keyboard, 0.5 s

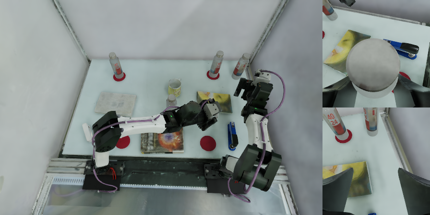R 419 743 529, 27 34 90, 96 0 -29, 87. L 213 756 385, 87 34 35, 33 11 -94, 57. Camera 950, -3 86 50, 100 3 0

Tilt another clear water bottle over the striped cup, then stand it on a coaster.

L> d17 f24 s42 k3 e4 l1 x28
